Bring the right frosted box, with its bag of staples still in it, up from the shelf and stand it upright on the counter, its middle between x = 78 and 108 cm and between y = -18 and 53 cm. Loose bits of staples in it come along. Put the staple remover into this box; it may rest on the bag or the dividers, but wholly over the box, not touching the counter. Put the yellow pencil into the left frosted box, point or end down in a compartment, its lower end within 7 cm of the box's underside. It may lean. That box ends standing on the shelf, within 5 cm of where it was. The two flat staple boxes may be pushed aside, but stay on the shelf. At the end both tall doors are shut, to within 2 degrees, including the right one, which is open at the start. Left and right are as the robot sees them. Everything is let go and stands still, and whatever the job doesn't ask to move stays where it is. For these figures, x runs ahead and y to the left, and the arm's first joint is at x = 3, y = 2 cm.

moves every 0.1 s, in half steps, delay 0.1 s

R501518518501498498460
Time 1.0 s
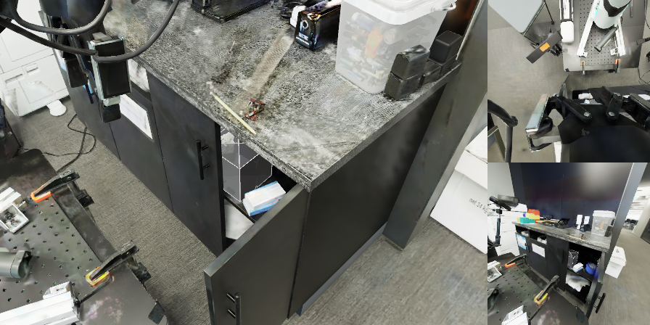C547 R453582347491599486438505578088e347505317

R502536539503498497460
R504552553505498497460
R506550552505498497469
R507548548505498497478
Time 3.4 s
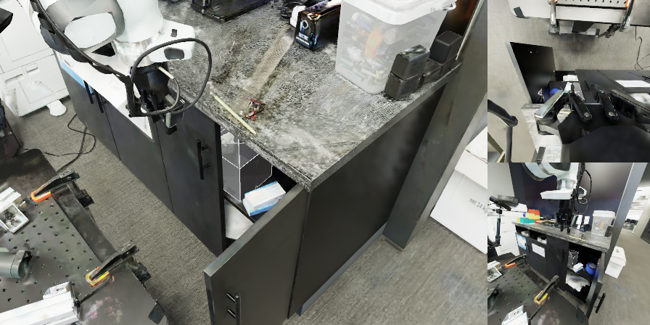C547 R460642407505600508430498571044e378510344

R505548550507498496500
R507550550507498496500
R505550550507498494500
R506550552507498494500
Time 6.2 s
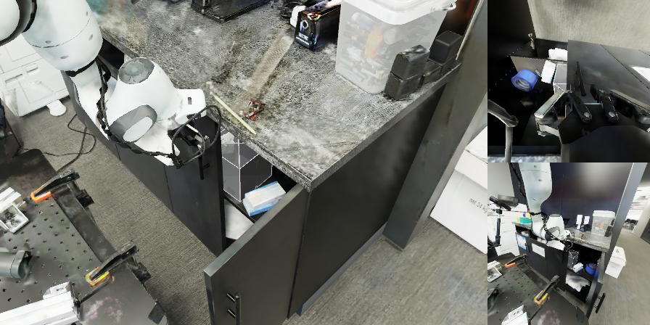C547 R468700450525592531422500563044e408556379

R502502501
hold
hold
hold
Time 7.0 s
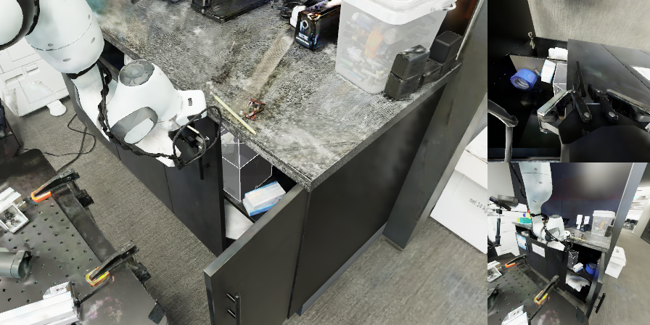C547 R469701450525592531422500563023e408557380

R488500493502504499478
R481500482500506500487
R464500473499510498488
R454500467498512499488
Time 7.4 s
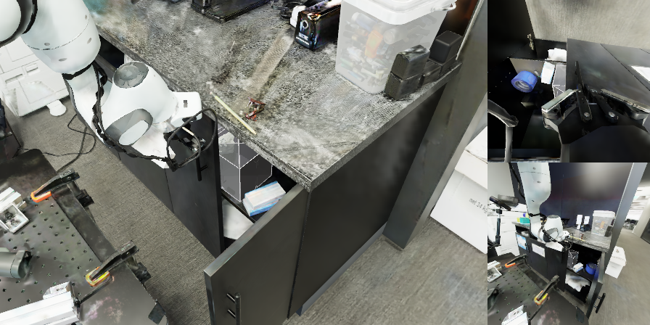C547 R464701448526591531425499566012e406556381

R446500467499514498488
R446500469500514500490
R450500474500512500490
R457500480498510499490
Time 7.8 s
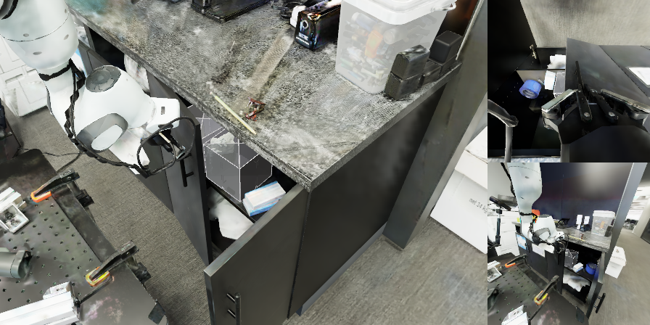C547 R454700443529591529432499573012e400553384

R465500485498508499490
R481500491
R485500492500504500490
R486500493
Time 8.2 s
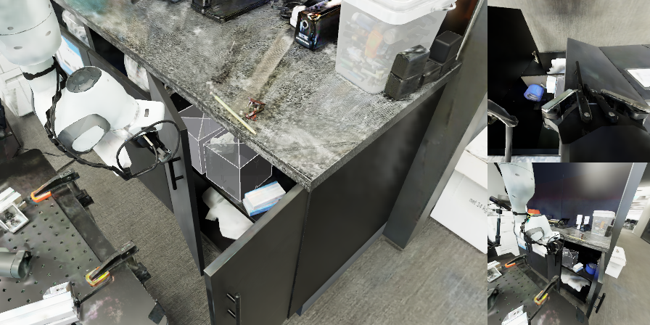C547 R449700441531591527435500576012e395551387

R481500493500506500490
R481500493
R483500492498504501490
R486500493
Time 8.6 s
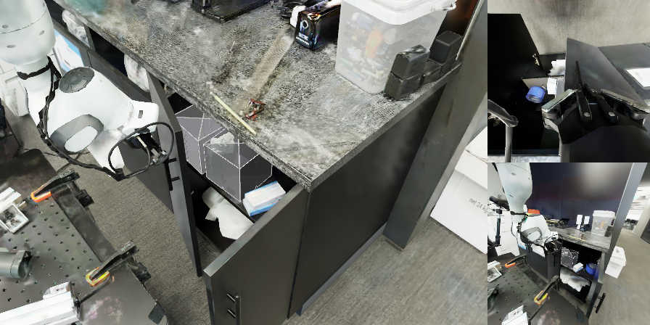C547 R445700440531591526438499579012e394551388

R486500493500504500490
R490500494
R495500495
R499500496
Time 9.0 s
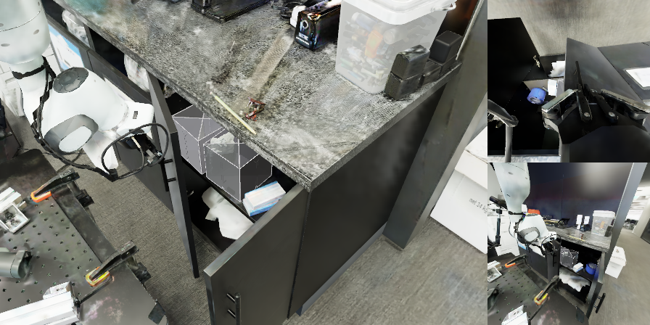C547 R443700440532591525439499580012e392550388

hold
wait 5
R499500496498500499532
R499500496498500499532
R491472490501502504531
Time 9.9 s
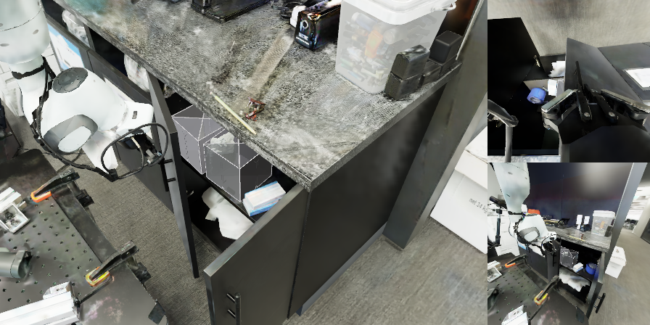C547 R443700438532591524440500580026e392546386

R483446492505502509522
R490410478506502515513
R496396470507504519505
R521396478508506521500
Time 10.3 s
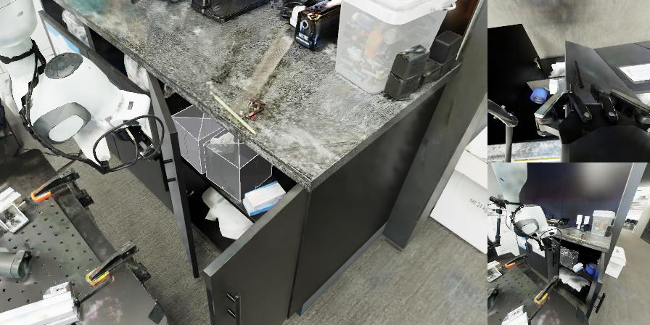C547 R442685435525593527442492581044e393536376

R540404485506508521500
R553432504505508519500
R552452515506506515500
R553480529506506513500
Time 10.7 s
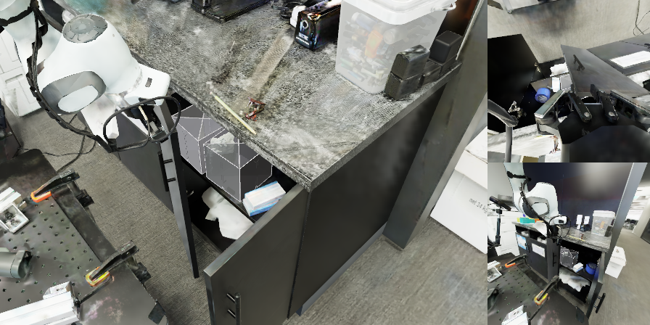C547 R451668433515594530449481584044e395525361

R557492534506506515500
R547516543505506517500
R539536543505506517500
R514556536504504515500
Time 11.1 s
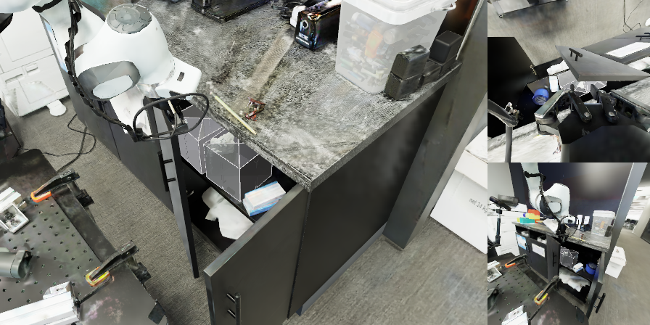C547 R461672440504595532456473586044e403531359

R498562532504504515500
R482542511504506514500
R478520502505506509500
R460500490505514509500
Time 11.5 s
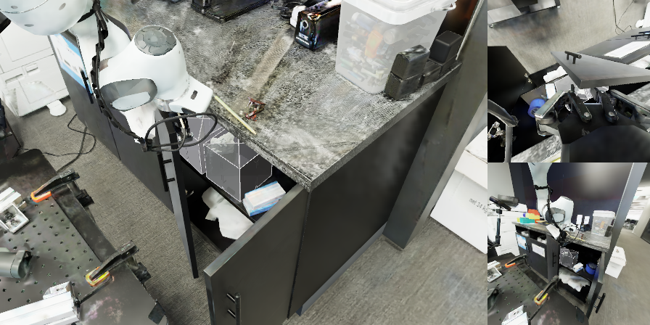C547 R459679442498594534461468586044e409536360

R445498482505520509500
R435498480506524507500
R431498483506526507500
R432500487506526509500
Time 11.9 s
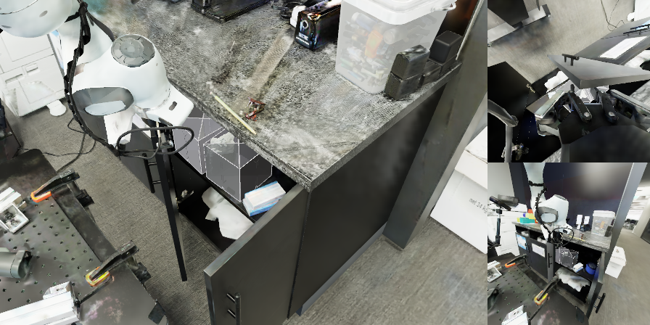C547 R447679437499593538479463590044e408533356

R433500489506524509500
R440498493506522509500
R448500498504520507500
R459500503503516505500
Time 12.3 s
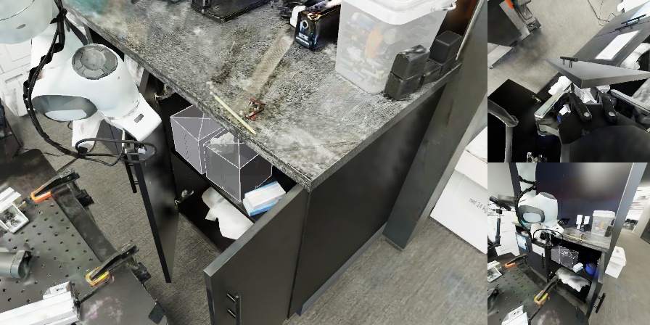C547 R434679435499591541496459591044e409532353

R479500506502508501500
R481500505503506503500
R485500504503508505500
R480500503503508503500
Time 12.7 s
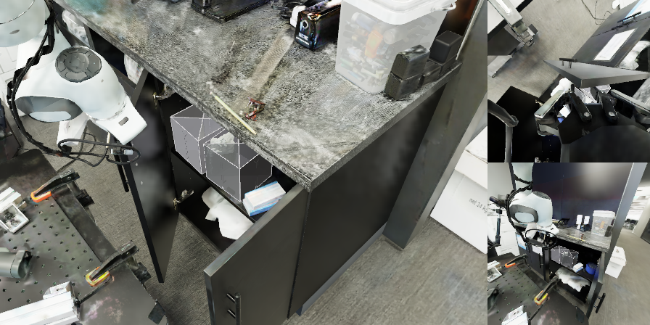C547 R430679435500591542503458591044e410533351

R480502503502508501500
R483502507502508501500
R485500506503506503500
R487500506503506503500
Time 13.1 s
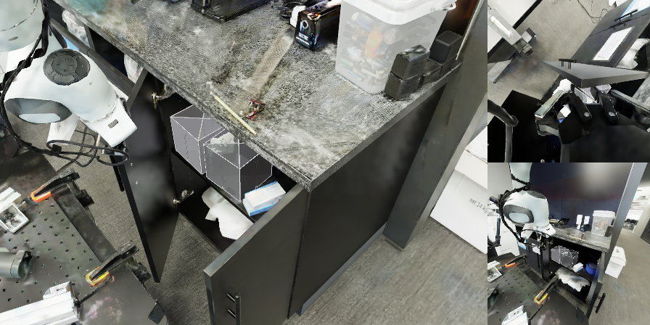C547 R426679435501590543507457590044e412534350

R488500503501506504500
R491500505
R495500505
R500500506
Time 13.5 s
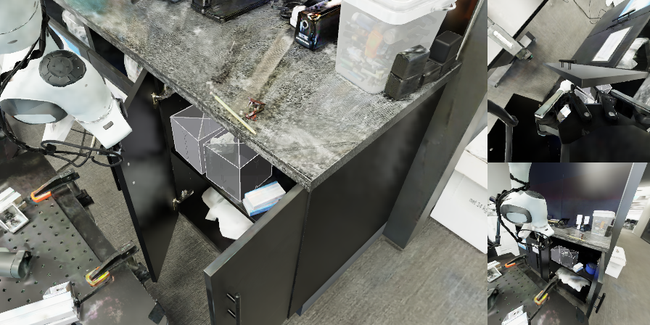C547 R424679435500590544510457590044e413535350

R501500504
R501500504
R501500504
hold
hold
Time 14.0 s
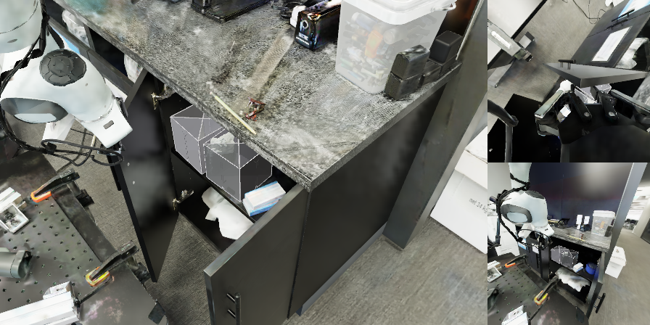C547 R424679436500590544510457589044e413535350

hold
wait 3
R521508501501506498500
R540518502503510495500
R555528504503512497500
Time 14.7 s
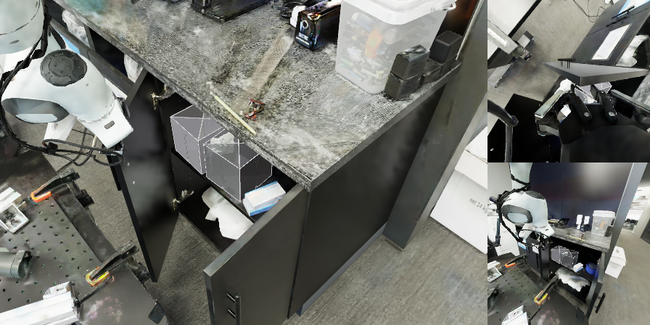C547 R428680436503590544513456589044e414537350

R557532505504510499500
R561528511504512501500
R557530512504512501500
R553534513504514501500
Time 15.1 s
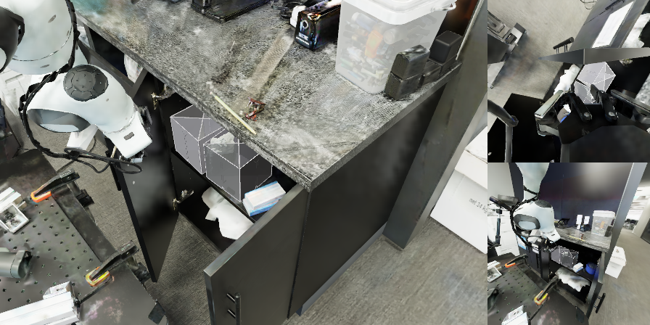C547 R440687437507589546522454586044e421546350

R555534512506514500500
R552536517507516502500
R552536517509516504500
R553536521509516502500
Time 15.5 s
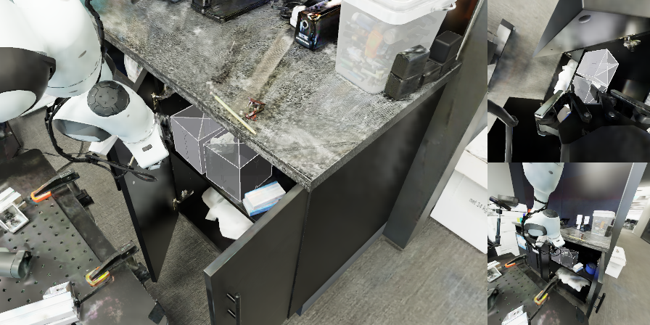C547 R451695440511587549532451581044e426557350

R552534523509516502500
R550534526509516502500
R550532526509514502500
R550534526508514500500
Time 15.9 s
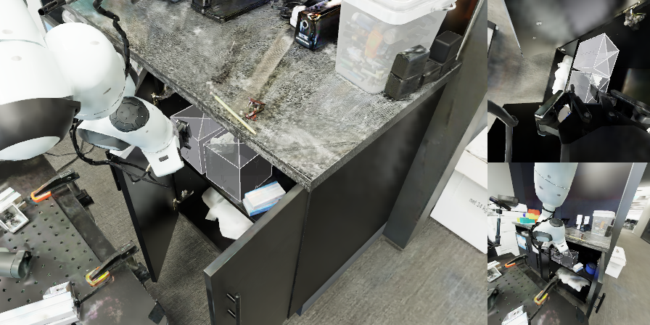C547 R461702444515584552542447573044e430569350

R549534526506512500500
R532520518504508501500
R527514516504506501500
R526512514506508500500
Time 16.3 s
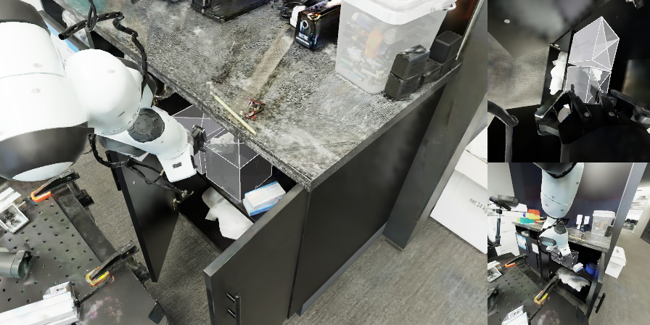C547 R468708448518582554547445568044e431578351

R531518514506508498500
R522514511504504499500
R518506512504506499500
R516502512504506499500
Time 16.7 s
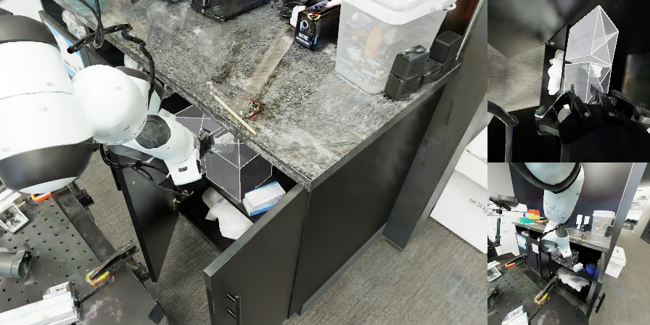C547 R473711450521581555551443564044e431584351

R515508508504506499500
R512508507504506499500
R515504508506506498500
R513502509506504498500
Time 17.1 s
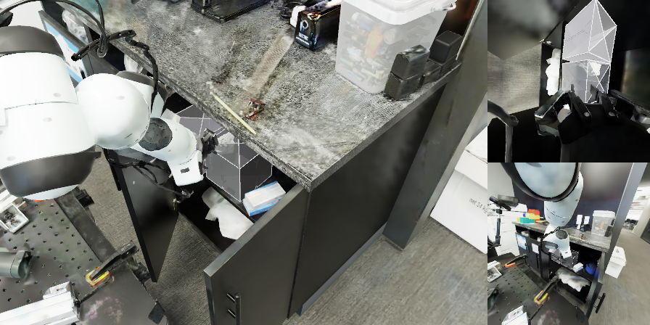C547 R475713452524579556553441561044e431587352

R512504505504504499500e500512500
R509500504e499502502
R503496503
R501496502
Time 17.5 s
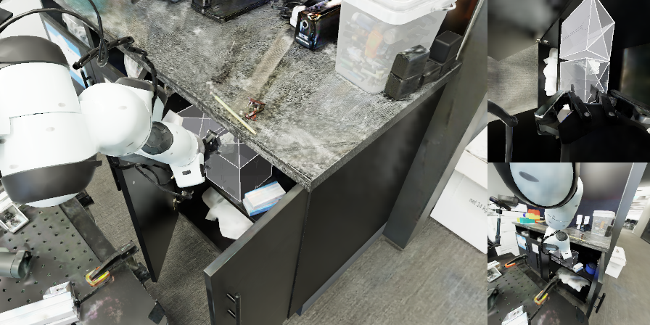C547 R476714452525578557554440559044e431589352

R504496501
R504496499
R502496499
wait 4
R506514515
R511530532
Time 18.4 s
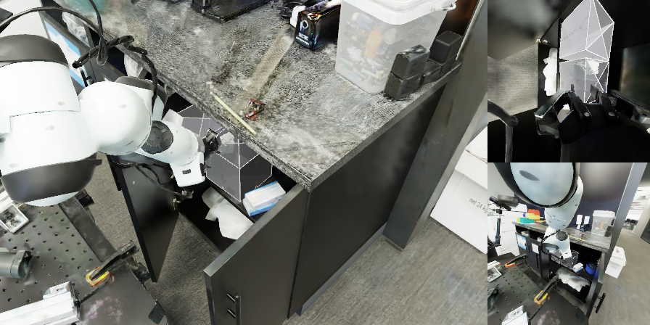C547 R477714453525578558554440559044e430591354

R517544541
R514542538
R514532527500502500500
R511516511
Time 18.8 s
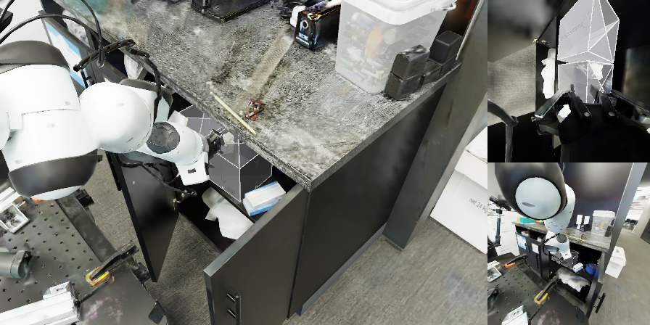C547 R479721460525578557554440559044e427596360

R510514508
R507516511
R506518515
R506518513
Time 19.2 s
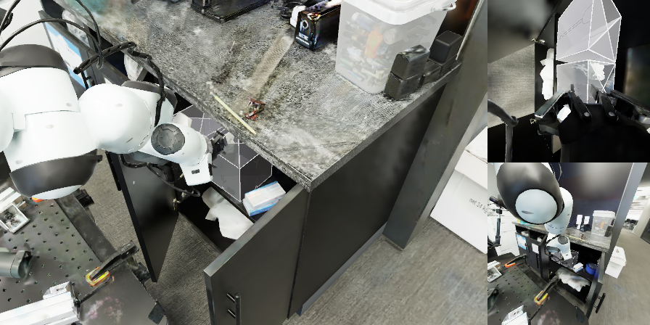C547 R481724462525578558554440558044e426599362

R505514511
R506514509
R506514509
R504512507
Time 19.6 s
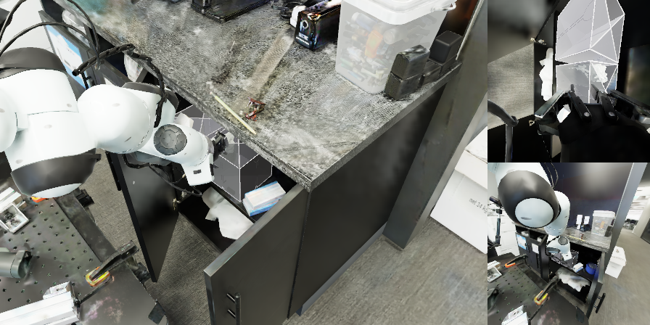C547 R481726464525578558554440558044e424602365

R503506505
hold
hold
hold
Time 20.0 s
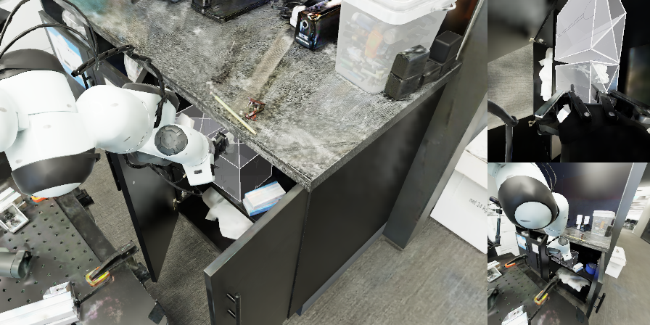C547 R482727464525578557554440558044e423603366

hold
R497502495498502501460
R492504492495502503460
R483502484490500509460
R476500480487500512469
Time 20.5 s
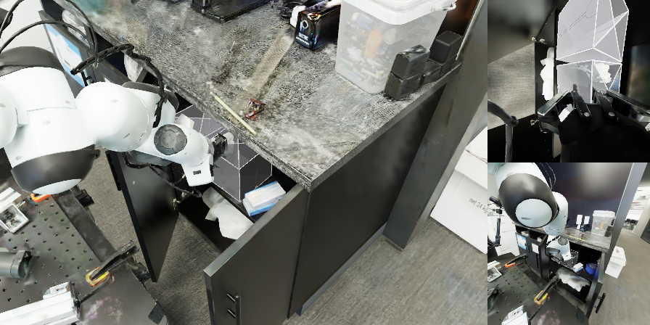C547 R480727463523580555556443560024e422600368

R469504469485498514476
R469504469483500513486
R474496474485500512495
R478490481486500510500
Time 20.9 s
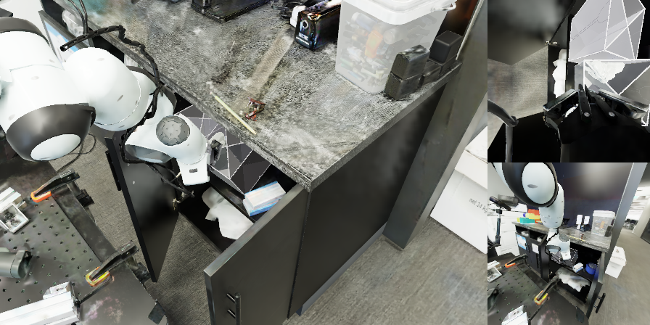C547 R474728457514588546561456566004e420590373

R474484472489500511500
R472478458489500511496
R475468459490500509496
R477470469491500506496
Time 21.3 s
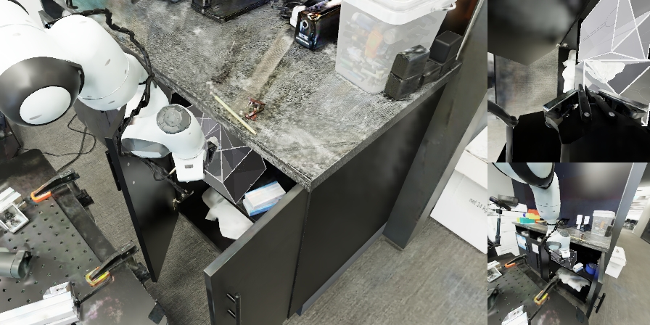C547 R469724450507592539564466568004e417580377

R479480477491500506496
R488490487495500503496
R495488489497500503496
R492488488
